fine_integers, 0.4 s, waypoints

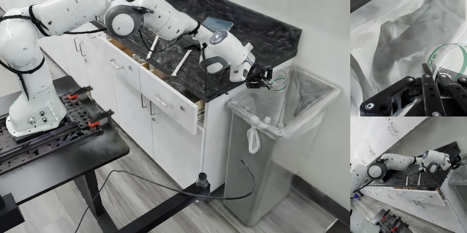R 825 -379 -3, 64 -31 -70, 63 -30 71, 6. Camera -127 -1060 762, 43 63 -65, 82 -57 0
82525,-37950,-314,20484,12870,5340,633

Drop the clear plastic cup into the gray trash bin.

82426,-38045,-256,20558,12873,5284,6046
